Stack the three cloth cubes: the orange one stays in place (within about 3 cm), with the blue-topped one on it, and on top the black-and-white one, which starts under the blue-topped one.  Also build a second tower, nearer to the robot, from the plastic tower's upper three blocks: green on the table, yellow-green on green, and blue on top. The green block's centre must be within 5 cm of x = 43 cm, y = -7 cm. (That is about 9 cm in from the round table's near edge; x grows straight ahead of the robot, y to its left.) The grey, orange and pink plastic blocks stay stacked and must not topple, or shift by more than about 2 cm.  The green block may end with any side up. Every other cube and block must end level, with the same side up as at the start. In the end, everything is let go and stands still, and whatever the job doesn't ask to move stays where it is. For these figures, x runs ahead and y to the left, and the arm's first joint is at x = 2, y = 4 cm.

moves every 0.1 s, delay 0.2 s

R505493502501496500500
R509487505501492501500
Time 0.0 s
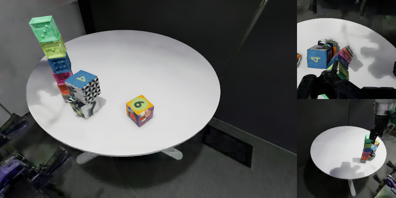C548 R407532347505599487410510543084e373423246

R524484513503481502500
R539482520505472502500
R550489526506464503500
R555498529506458504500
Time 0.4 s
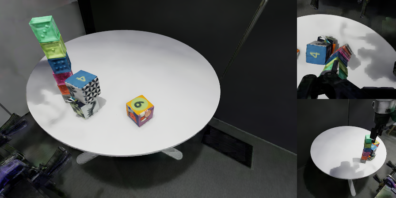C548 R409530348505599489406508533084e374423247

R552511529505459505500
R548520529504461505500
R535524525503470504500
R523524522502477503500
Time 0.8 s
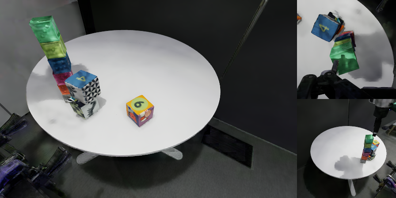C548 R424530353503600497400503495084e378423250

R512518517502485503500
R506512514502490502500
R504505511502494502500
R503500509502497501500
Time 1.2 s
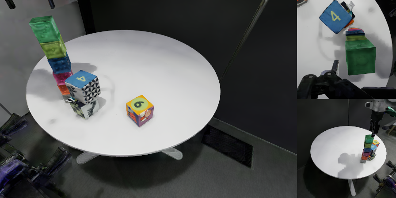C548 R431538357501600498404501472084e383424258

R503497508
R503496508
R503496508
R503496508
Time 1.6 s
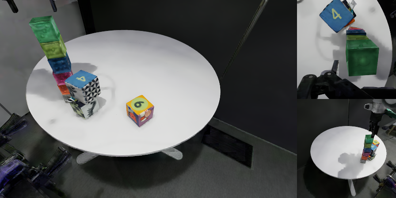C548 R431539357501600498405500469084e384424259

R502497506
R502499505
R501500503
hold
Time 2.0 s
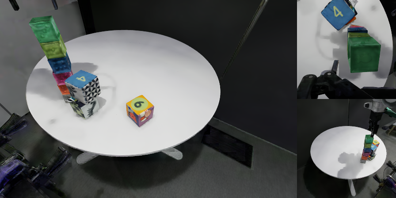C548 R432538359501600500405501468084e384424259

hold
hold
hold
hold
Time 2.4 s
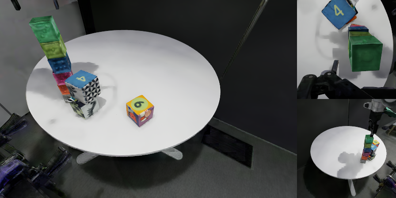C548 R432538359500600500405500468084e385424260

hold
hold
hold
hold
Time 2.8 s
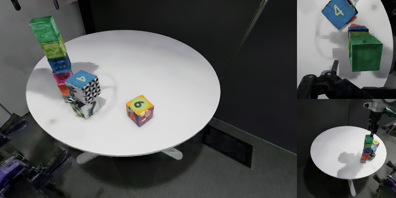C548 R432538359500600500405500468084e385424260

hold
hold
hold
hold
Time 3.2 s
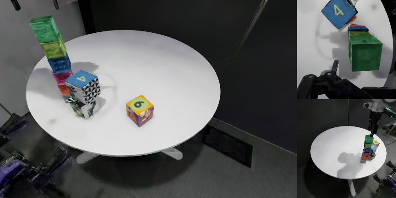C548 R432538359500600500405500468084e385424260

hold
hold
hold
hold
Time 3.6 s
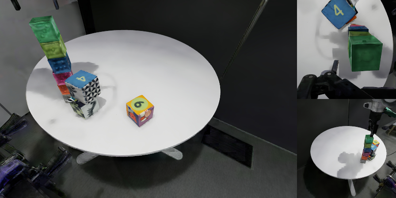C548 R432538359500600500405500468084e385424260

hold
hold
hold
hold
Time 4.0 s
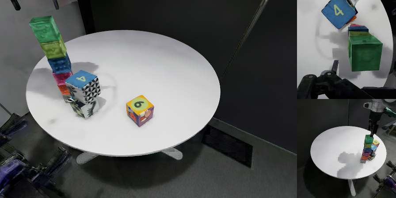C548 R432538359500600500405500468084e385424260

hold
hold
hold
hold
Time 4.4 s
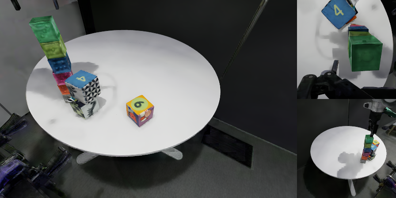C548 R432538359500600500405500468084e385424260

hold
hold
hold
hold
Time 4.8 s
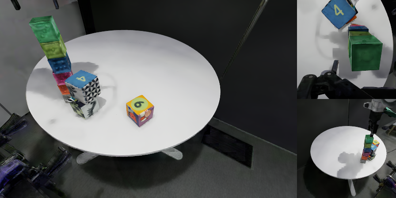C548 R432538360500600500405500468084e385424260

hold
hold
hold
hold
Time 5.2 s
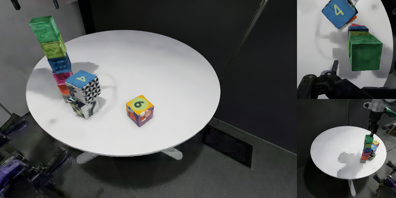C548 R432538360500600500405500468084e385424260

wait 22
R499507498500496500500
R498515497500493500500
R498523498500492500500
R499529500500493500500
R501531502500495500500
R503532504500496500500
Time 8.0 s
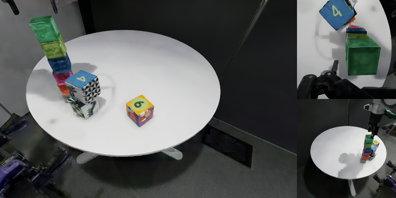C548 R430541358500600500406500465084e385424260

R504524505501497500500
R504516506
R504509506
R504505505
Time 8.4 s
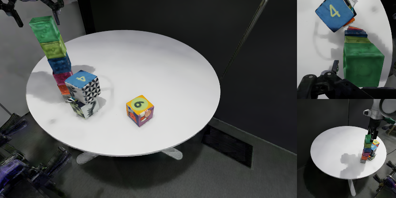C548 R430548357500600499407500464084e386425263

R504504505
R503504504
R503504503
R502503503
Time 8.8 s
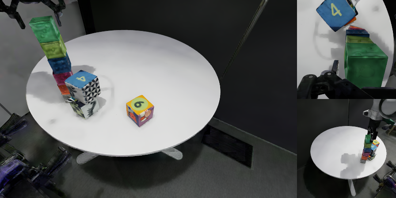C548 R430549358500600500407500462084e386425264

R501501502
R501499502
R501498502
R501498502
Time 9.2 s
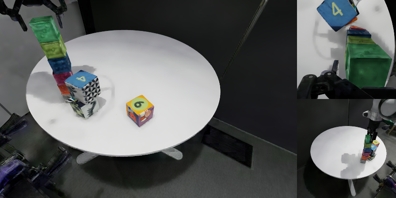C548 R431551358500600500408500461084e387425265

R501498501
R500499500
hold
hold
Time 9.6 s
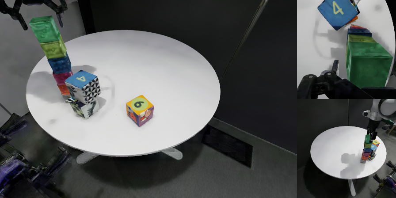C548 R431550359500600501408500462084e387425265

hold
hold
hold
hold
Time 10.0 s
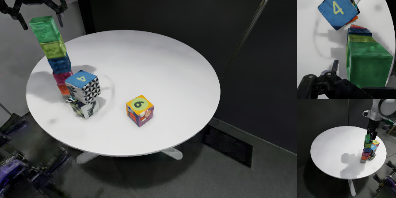C548 R431550359500600501408500462084e387425265

hold
hold
hold
hold
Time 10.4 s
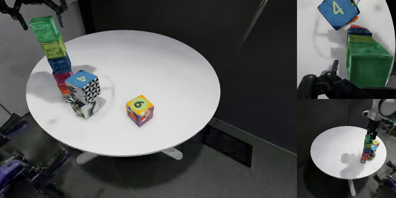C548 R431550359500600501408500462084e387425265

hold
hold
hold
hold
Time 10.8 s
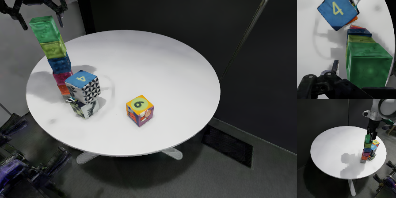C548 R431550358500600500408500462084e387425265

hold
hold
hold
hold
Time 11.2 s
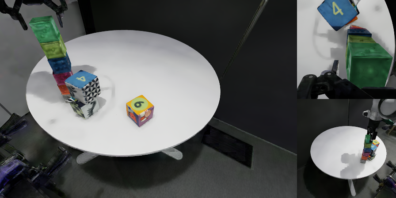C548 R431550358500600500408500462084e387425265

hold
hold
hold
hold
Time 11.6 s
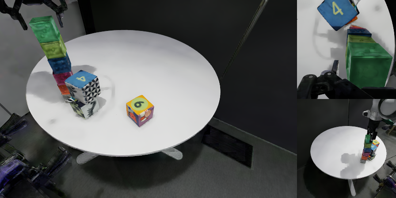C548 R431550358500600500408500462084e387425265

hold
hold
R500500500500500500460
R500500500500500500460
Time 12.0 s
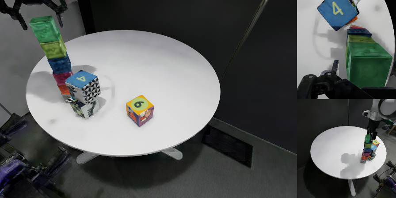C548 R431550358500600500408500462084e387425265

R500500500500500500460
R500500500500500500460
R500500500500500500460
R500500500500500500460
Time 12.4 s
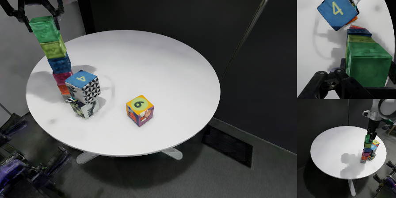C548 R431550358500600500408500462059e387425265

R500500500499500500460
R500500500499500500460
R499494497500500500460
R498488496
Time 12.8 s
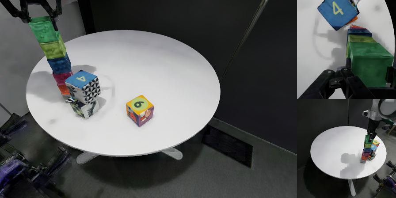C548 R431550359500600500408500462048e387425265

R502480491
R506472486
R518475471
R529481457
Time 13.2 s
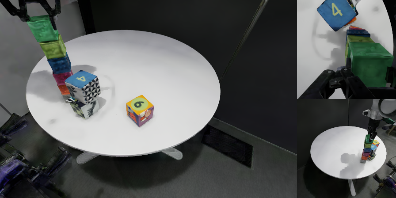C548 R431548358499600499408499462048e387425263

R539499440
R544515428
R542533425
R540545429
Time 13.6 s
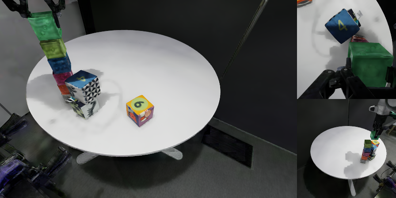C548 R440544347498600499407498462048e385424258

R534559438502498497490
R529568447501498497490
R521580462501498497490
R516589473500498497490
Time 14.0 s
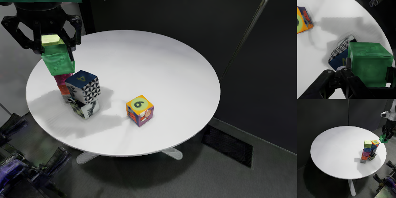C548 R452557326497600500407497463048e388424256

R509595486
R506599494
R506593499
R507586502
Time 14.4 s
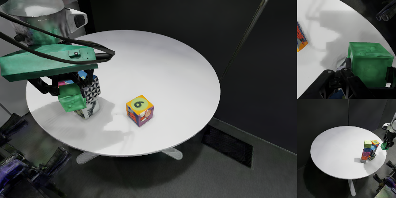C548 R456581317498600500407498463048e400429268

R510570504
R511557505
R511542505502499498490
R510531505502499497490
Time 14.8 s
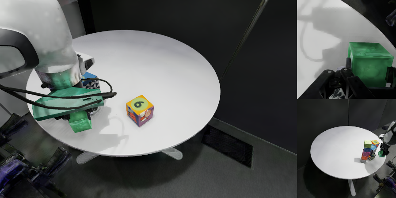C548 R455605316498600498408497462048e414441285

R508521504502499497490
R507515502502499497490
R506509502502499497490
R506504502502500497490
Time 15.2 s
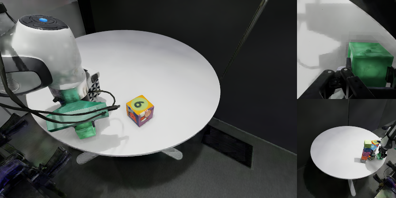C548 R456615317497600498408497462048e422449290

R506501501501500497490
R506500502501499497490
R506500502501499497490
R506500502501499497490
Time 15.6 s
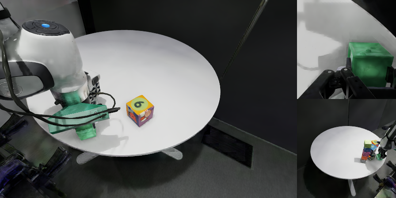C548 R456617317497600499408497462048e423450291

R506500502501499497490
R506500502501499497490
R506500502501499497490
R506500502501499497490
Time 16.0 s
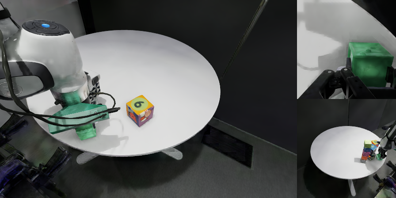C548 R456617317497600499408497462048e423450291

R506500502501499497490
R506500502501499497490
R506500502501499497490
R506500502501499497490
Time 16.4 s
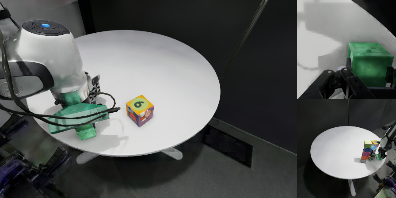C548 R456617317497600499408497462048e423450291

R506500502501499497490
R506500502501499497490
R506500502501499497490
R506500502501499497490
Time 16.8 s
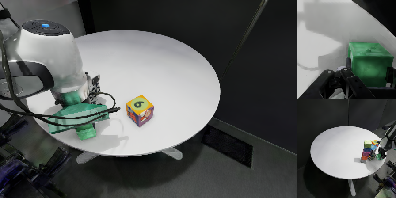C548 R456617317497600499408497462048e423450291

R506500502501499497490
R506500502501499497490
R506500502501499497490
R506500502501499497490
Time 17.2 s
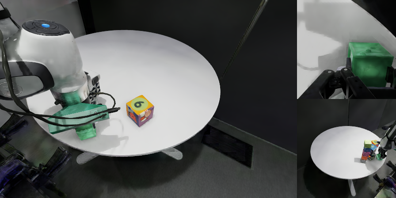C548 R456617317497600499408497462048e423450291

R506500502501499497490
R506500502501499497490
R506500502501499497490
R506500502501499497490
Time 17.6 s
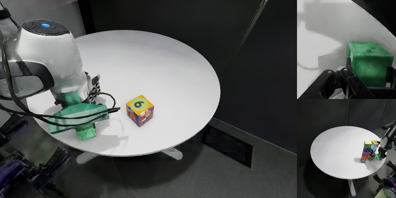C548 R456617317497600499408497462048e423450291

R506500502501499497490
R506500502501499497490
R506500502501499497490
R506500502501499497490
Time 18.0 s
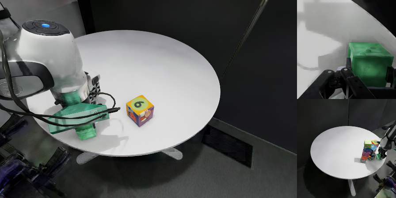C548 R456617317497600499408497462048e423450291

R506500502501499497490
R506500502501499497490
R506500502501499497490
R506500502501499497490
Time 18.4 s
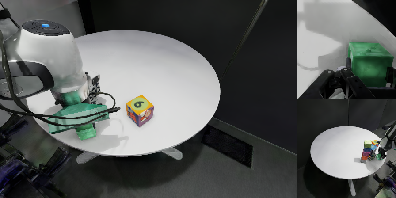C548 R456617317497600499408497462048e423450291

R504500500
hold
hold
R499499498
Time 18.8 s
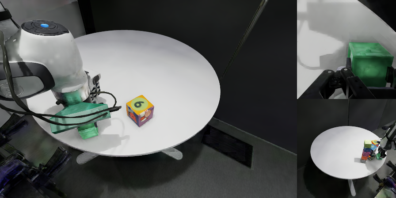C548 R457617318499600500408499461048e424451291

R499499498
R499499498
R499499498
R499499498
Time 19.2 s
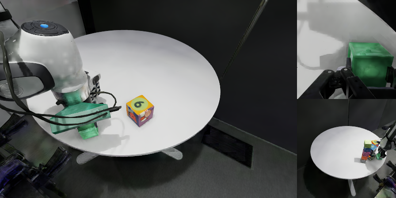C548 R458617318499600500408499461048e424451291

R499499498
R499499498
R499499498
R499499498
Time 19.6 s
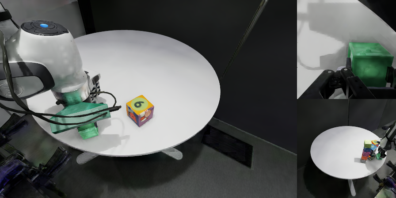C548 R458617318500600500408500461048e423451291

R499499498
R499499498
hold
hold
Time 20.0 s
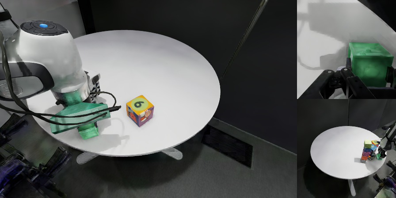C548 R458617318500600500408500461048e423451291

hold
hold
hold
hold
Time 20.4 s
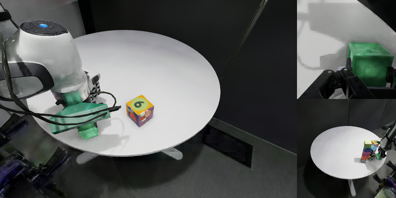C548 R458617317500600500408500461048e423451291

hold
hold
hold
R499499502
